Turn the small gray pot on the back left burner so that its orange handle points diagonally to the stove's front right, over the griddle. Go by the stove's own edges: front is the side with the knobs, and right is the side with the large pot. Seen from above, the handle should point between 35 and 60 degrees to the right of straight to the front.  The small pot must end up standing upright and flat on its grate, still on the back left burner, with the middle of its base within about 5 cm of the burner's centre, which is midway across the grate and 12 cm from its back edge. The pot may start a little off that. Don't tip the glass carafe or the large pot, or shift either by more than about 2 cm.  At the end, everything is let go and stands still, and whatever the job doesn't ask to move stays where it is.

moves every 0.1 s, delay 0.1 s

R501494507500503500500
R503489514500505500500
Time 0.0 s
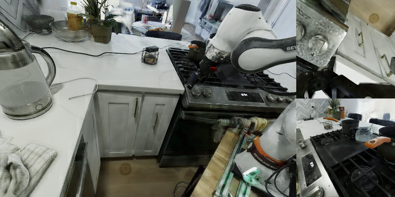C539 R567594393494597523420509440084e660495307

R506474534500512501500
R510460552499518501500
R513451568498524501500
R514447577498527501500
R514449582498529500500
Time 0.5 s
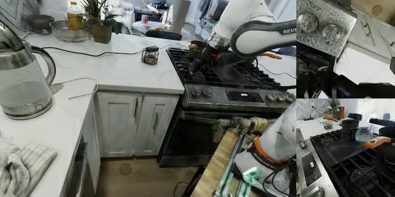C539 R571582408495597524410506457084e655494309

R513452584498530499500
R512457585497531499500
R511459587497532500500
R512463590497533500500
R513466592497534500500
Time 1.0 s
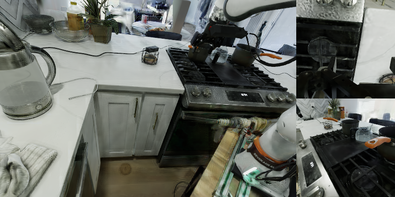C539 R577565437500597523400502493084e644490323

R513471594496535500500
R513474595496536501500
R512481593497536501500
R512485589497535500500
R509491577497530500500
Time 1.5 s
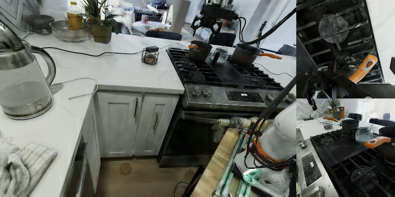C539 R583557469506598519406499535084e633492347

R507494566498526500500
R504495549498519499500
R503495535499514499500
R502494521499509499500
R502493511500506499500
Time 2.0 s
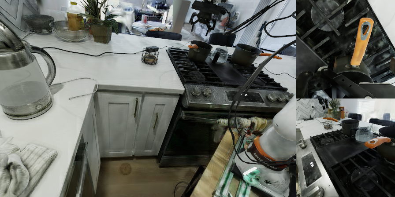C539 R584558485508598515416499554084e627498364

R503493505500504499500
R503493502500503498500
R504494501
R504495501
R502497502
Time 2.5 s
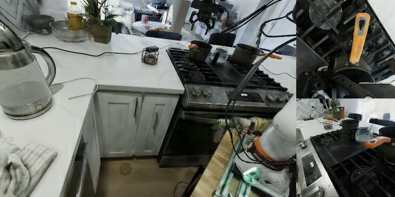C539 R585556487510598515418499557084e626500367

R501498502
hold
hold
hold
hold
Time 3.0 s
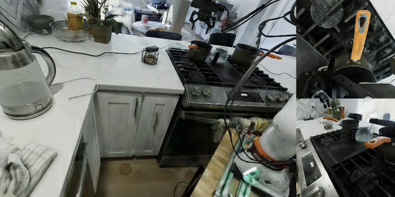C539 R585556488511598515418500558084e626501368

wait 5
R503504502
R505509506
R511521514500501500500
R516533523
R518544528500502501500
R518552530
R514553525501501502500
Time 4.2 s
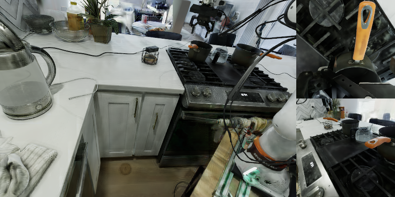C539 R589566493512598513420502560084e625503372

R510550519
R506542512501500502500
R503534507
R502524503
R501516502
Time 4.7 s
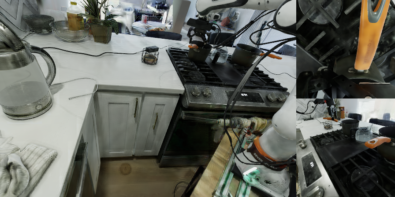C539 R592580498513598512421503561084e625506376

R502509501502501502500
R502505501502501502500
R502503501502501502500
R502503501
R502503501
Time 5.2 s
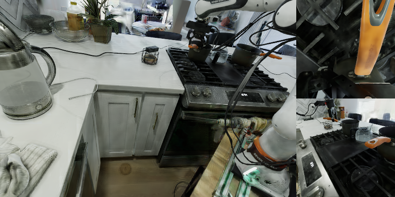C539 R592583498513598512421502561084e625506377

R502503501
R502502500
R501501498
R500499497
R499497496
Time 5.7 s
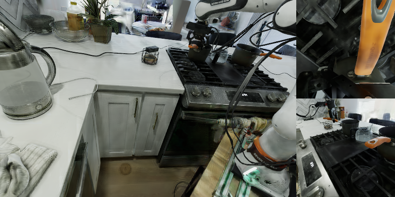C539 R592584499512598514421501561084e625506377

R499497497
R498498498
hold
hold
hold
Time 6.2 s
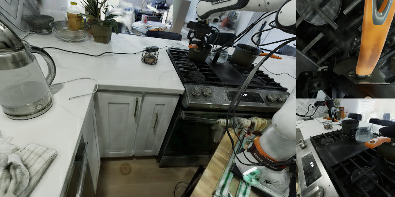C539 R592583498511598514421500562084e625505376

hold
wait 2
R500501501500499500460
R500501501500499500460
R500501501500499500460
R500501501500499500460
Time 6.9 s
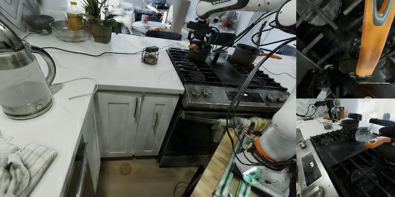C539 R592583498511598514421500562068e625505376

R500501501500499500460
R500501501500499500460
R500501501500499500460
R500500501500499500463
R500501501500500500472
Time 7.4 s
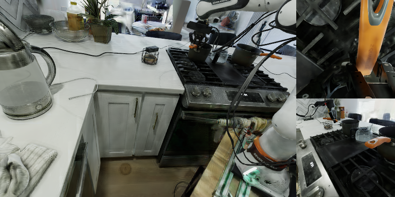C539 R592583498511598514421500562027e625505376

R500501501500500500473
R500501501500500500473
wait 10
R501501500500498500490
R501500498500496500490
R505500495500491500490
R507500491500486500490
R512500487500479500490
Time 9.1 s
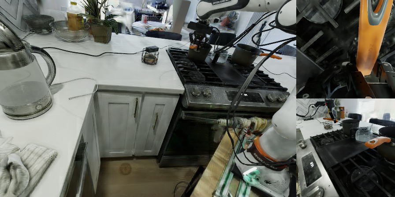C539 R593584499510598515417500556027e626505375

R516499481500474500490
R519497478499470501490
R520496477499468501490
R520495478499467501490
R520494480500466500490
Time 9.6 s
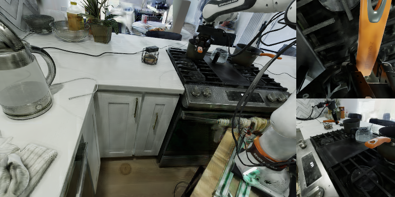C539 R601585498504598518403500524027e630502372

R520494484500466500490
R520493487500466500490
R520493492500466500490
R520493496500465500490
R519493501500465500490
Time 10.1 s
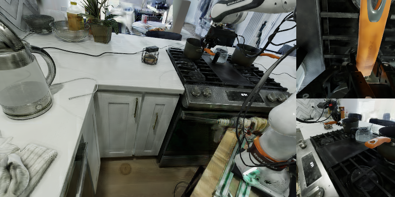C539 R610585497497598518402500481027e634500370

R517493505500465500490
R515493511500466500490
R513493516499467500490
R510493519499470500490
R507493521498472500490
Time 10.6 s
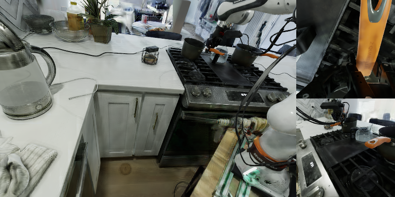C539 R618585501490598516418501443027e637502373

R504494520498477500490
R501494518498480500490
R498495514499486501490
R496495510499490501490
R495495506498494501490
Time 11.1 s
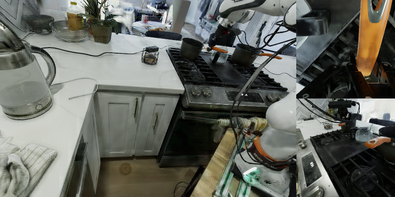C539 R621585507487598514433502426027e639506379

R494495502498496501490
R494495500
R493495499
R494495498
R494496498
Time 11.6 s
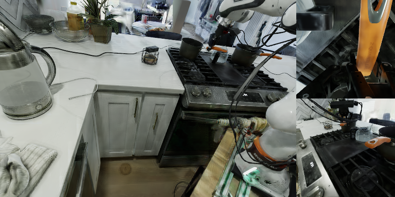C539 R621585508487598513435501424027e639507381

R494496498
R495496498
R497497498
R499498499
hold
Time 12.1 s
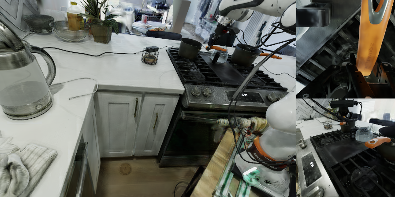C539 R620584508486598511436499423027e639508382

hold
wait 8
R501499499500501500540
R501499499500501500540
R501499499500501500540
R501499499500501499540
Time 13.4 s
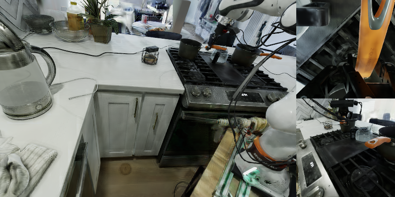C539 R620584508485598511436499423043e639508382

R501500499500501499540
R501500499500500499533
R501500499500500499524
R500500499500500499516
R500500499500500500508
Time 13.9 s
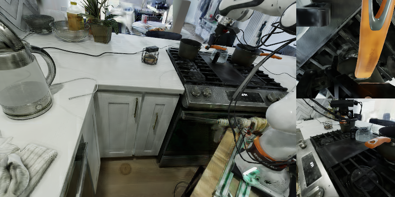C539 R620584508486598511436499423084e639508382

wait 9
R501494499
R501488498
R504471496
R507457495
R514446492
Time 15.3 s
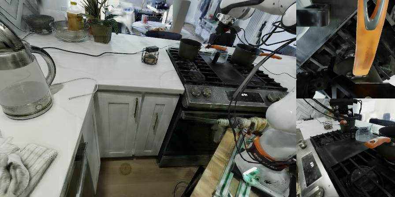C539 R620579506486598511436499423084e639506380

R519442489
R525448485
R528456482
R524470485
R518481488
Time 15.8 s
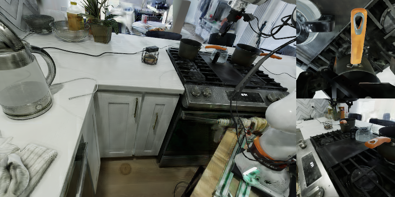C539 R630559500487598511434500425084e641502374

R509492494
R503500498
R499503500
R498503501
R498502502
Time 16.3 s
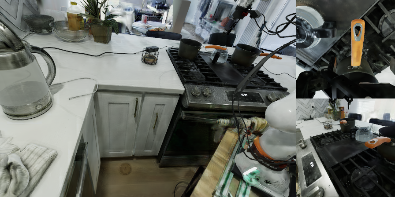C539 R632557498487599511434500425084e642501372

R498501502
R499501502
R500501502
R501501502
R500501502
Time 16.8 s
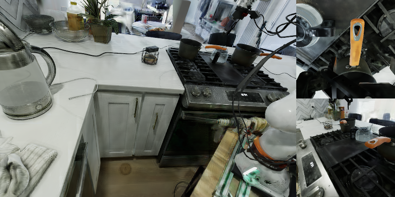C539 R632557498486598511436499423084e642501372

R500501502
R499500502
R499500503
R499500503
R499500503
R499500502
R499500502
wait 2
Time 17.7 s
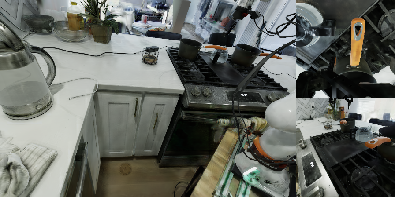C539 R632557498485598511436499423084e642501372

hold
hold
hold
hold
hold
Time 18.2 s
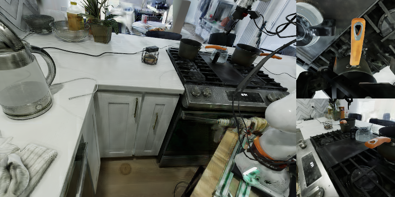C539 R632557498485598511436499423084e642501372

done
